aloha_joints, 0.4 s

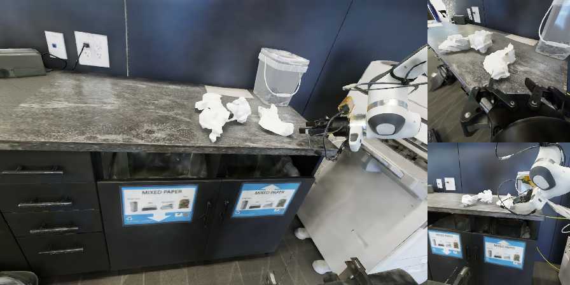R joints -30 43 0 -96 85 123 45, 713 -198 49, 67 59 -45, 67 -75 1, 85. Camera 35 376 408, 81 -25 -54, -19 -97 17
[-0.521, 0.746, 0.005, -1.682, 1.481, 2.142, 0.789, 1.00]

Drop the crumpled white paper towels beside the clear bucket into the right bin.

[-0.522, 0.744, 0.003, -1.690, 1.442, 2.107, 0.788, 1.00]
